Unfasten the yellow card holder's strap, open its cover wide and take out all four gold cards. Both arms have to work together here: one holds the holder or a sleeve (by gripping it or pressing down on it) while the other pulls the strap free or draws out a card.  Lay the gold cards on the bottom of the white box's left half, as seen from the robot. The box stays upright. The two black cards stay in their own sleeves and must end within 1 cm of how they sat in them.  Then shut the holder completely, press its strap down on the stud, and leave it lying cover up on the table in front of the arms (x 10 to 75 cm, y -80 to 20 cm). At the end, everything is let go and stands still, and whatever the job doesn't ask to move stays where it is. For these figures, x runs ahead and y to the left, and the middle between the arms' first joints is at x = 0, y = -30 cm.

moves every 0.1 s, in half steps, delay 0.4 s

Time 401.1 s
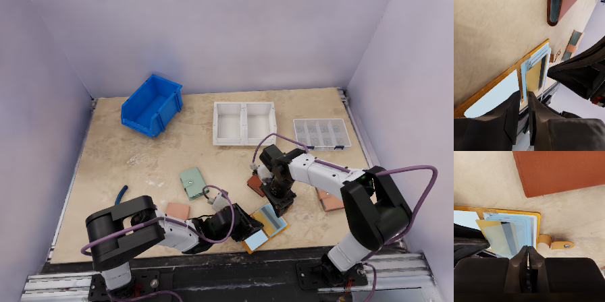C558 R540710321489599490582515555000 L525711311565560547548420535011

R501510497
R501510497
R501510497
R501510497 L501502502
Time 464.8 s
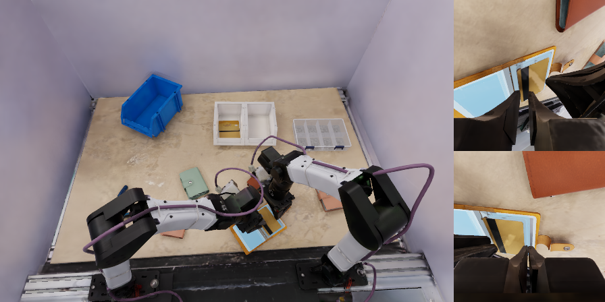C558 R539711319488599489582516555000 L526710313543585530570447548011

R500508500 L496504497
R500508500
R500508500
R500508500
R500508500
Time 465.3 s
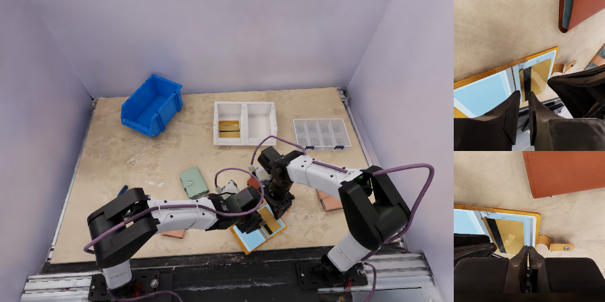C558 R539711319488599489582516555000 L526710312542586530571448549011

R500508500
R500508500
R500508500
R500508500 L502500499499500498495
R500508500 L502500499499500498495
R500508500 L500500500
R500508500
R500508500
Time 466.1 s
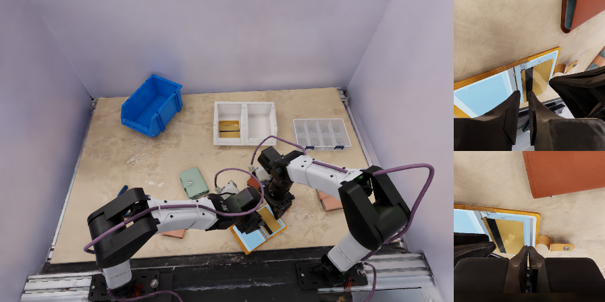C558 R539711319488599489582516555000 L525711312542586529571449549011

R500508500
R500508500
R500508500
R500508500
R500508500
R500508500 L497504499
R500508500 L497504499
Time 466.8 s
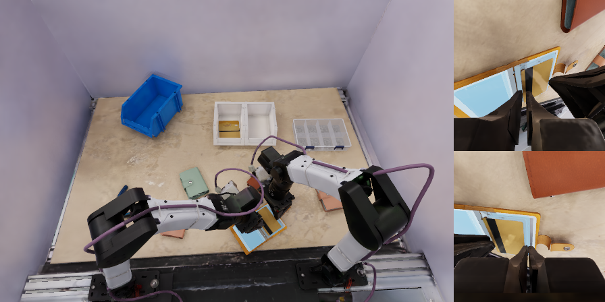C558 R539711319488599489582516555000 L525711312542586529571449549005

R500508500 L497504499
R500508500 L496504500
R500508500 L495504498
R500508500 L496504497
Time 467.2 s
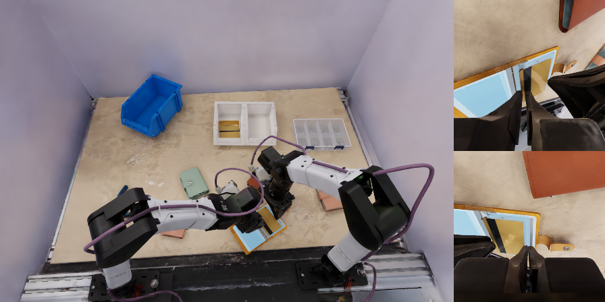C558 R539711319488599489582516555000 L526710312543586530570448548005

R500508500
R500508500
R500508500
R500508500 L500500500502500499507
R500508500 L500500500503500496507
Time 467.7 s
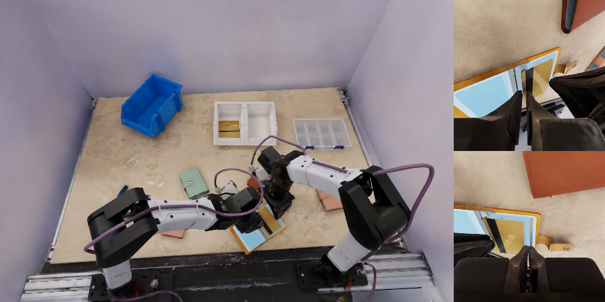C558 R539711319488599489582516555000 L525711312542586529571449549005

R500508500 L500500500503500496506
R500508500
R500508500 L505494502
R500508500 L505498502
R500508500 L504502500
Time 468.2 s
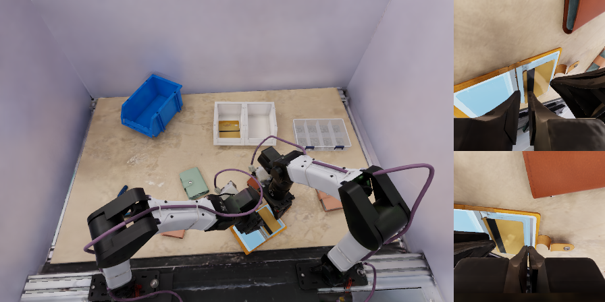C558 R539711319488599489582516555000 L525712312542586529571449549011

R500508500 L502508499
R500508500 L499508498
R500508500 L498510496
R500508500 L493510495
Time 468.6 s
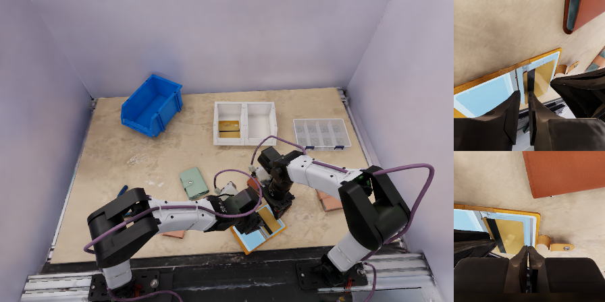C558 R539711319488599489582516555000 L525712312543585530570447548011

R500508500 L489510492
R500508500 L485510487
R500508500 L485504487
R500508500 L482502486
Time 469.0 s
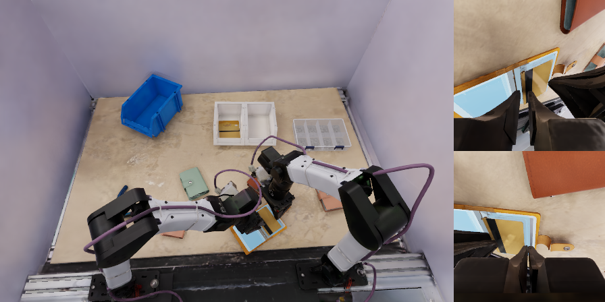C558 R539711319488599489582516555000 L526712313544584531569446548011

R500508500 L479502484
R500508500 L479502484
R500508500 L481502484496500506500
R500508500 L485502487496500506500
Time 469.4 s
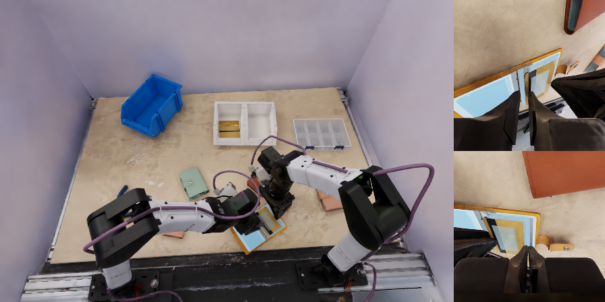C558 R539711319488599489582516555000 L525712312545584531569445548011

R500508500 L486502489496500506500
R500508500 L486502489496500506500
R500508500 L486502489496500506500
R500508500 L486502489496500506500
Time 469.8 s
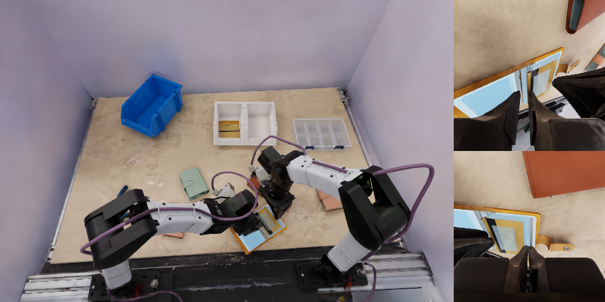C558 R539711319488599489582516555000 L524712312545583531568445548011

R500508500 L488502493
R500508500 L490504494
R500508500 L494504496
R500508500 L496506495
R500508500 L495506498
R500508500 L495506498
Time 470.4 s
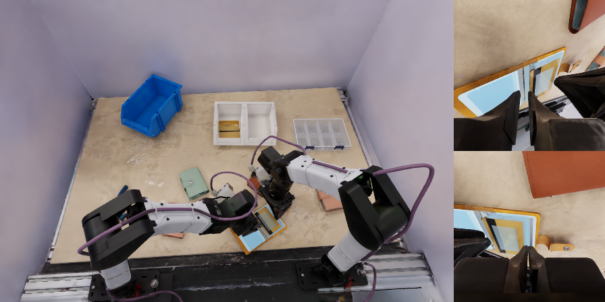C558 R539711319488599489582516555000 L523712311544584530569446549011

R500508500 L496506497
R500508500 L496506497
R500508500 L495506498
R500508500 L496506500
R500508500 L497506499
R500508500 L497506499
R500508500 L497504499
R500508500 L497504499
R500508500 L497504499
R500508500 L497504499
R500508500
R500508500 L497504499
R500508500
R500508500
R500508500
R500508500
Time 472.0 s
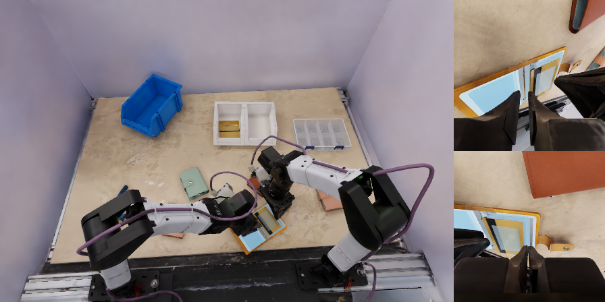C558 R539711319488599489582516555000 L523712311544584530569447549011

R500508500
R500508500
R500508500 L498496501
R500508500 L497490499502500499500
R500508500 L497484499502500499496
R500508500 L497480499
R500508500 L500480500
R500508500 L504480503
R500508500 L510480506
R500508500 L516482510
R500508500 L522482514
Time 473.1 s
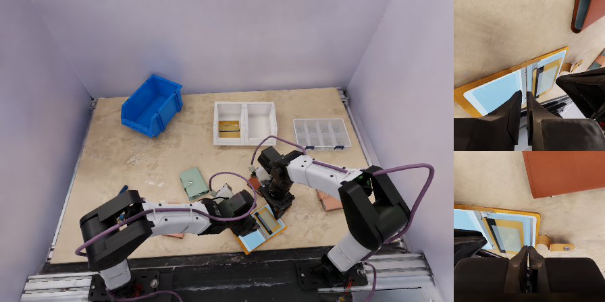C558 R539711319488599489582516555000 L522712311543585530569447549006

R500508500 L526482517
R500508500 L532486520504500494500
R500508500 L532488520505500493500
R500508500 L532488520505500493500
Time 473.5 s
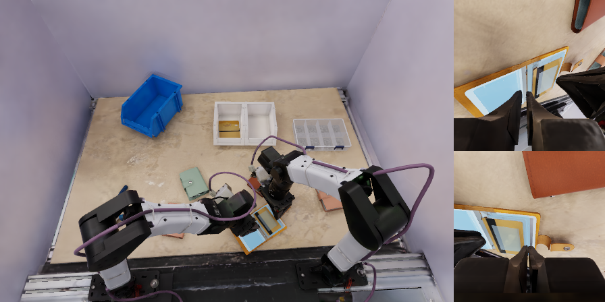C558 R539711319488599489582516555000 L522712310543585530569448549006

R500508500 L528486517505500493500
R500508500 L528484517505500493500
R500508500 L528484517505500493500
R500508500 L528484517505500493500
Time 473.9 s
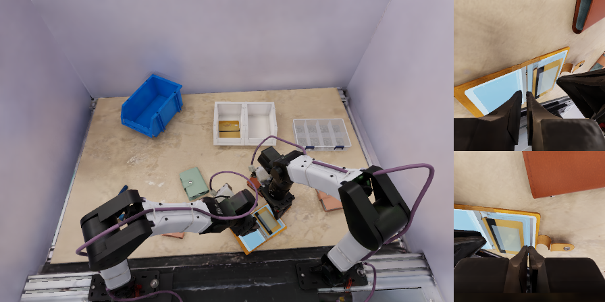C558 R539711319488599489582516555000 L522712311542586529570449550006

R500508500 L526482517505500491500
R500508500 L522480514506500490500
R500508500 L519480511506500490500
R500508500 L519480511505502491500
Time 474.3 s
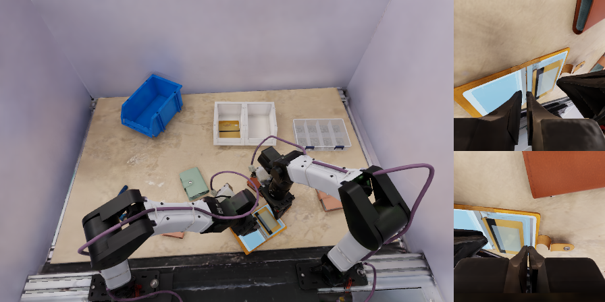C558 R539711319488599489582516555000 L522712311541586529571450550006

R500508500 L519480511505500491500
R500508500 L515484508503500492500
R500508500 L510490502
R500508500
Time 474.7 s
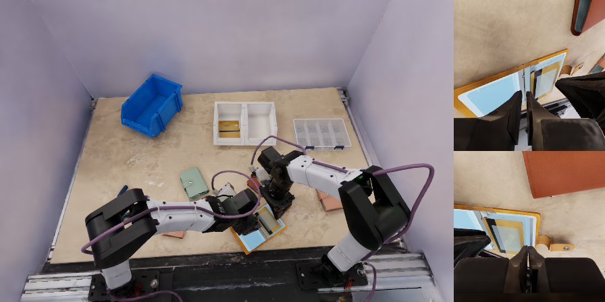C558 R539711319488599489582516555000 L523712311541586529571449550006

R500508500
R500508500
R500508500
R500508500
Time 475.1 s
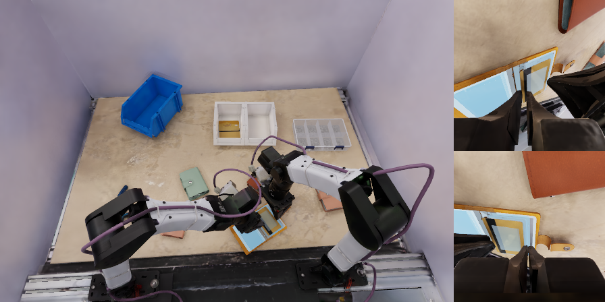C558 R539711319488599489582516555000 L526710313544584531569446548006

R500508500
R500508500
R500508500
R500508500
R500508500
R500508500 L496502497
R500508500 L494504496
R500508500 L495508498
R500508500 L495512498
R500508500 L496516497
R500508500 L496518497
R500508500 L496518497
R500508500 L495518498
R500508500 L491518495
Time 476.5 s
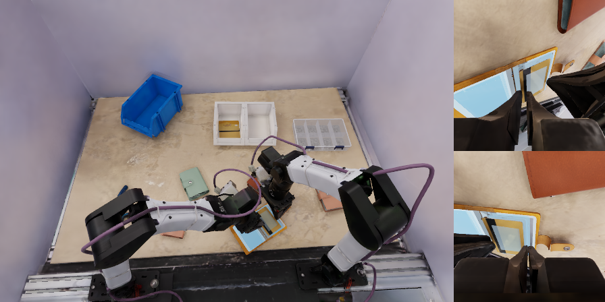C558 R539711319488599489582516555000 L526710313545584531569446548006

R500508500 L488518493
R500508500 L484518490
R500508500 L483516488
R500508500 L484510490
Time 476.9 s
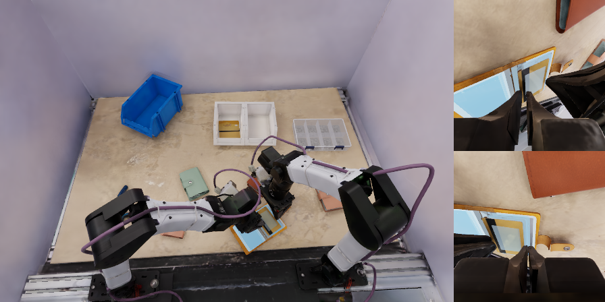C558 R539711319488599489582516555000 L526710313545583532568445548006

R500508500 L485506492
R500508500 L481504489
R500508500 L479506488
R500508500 L481504489
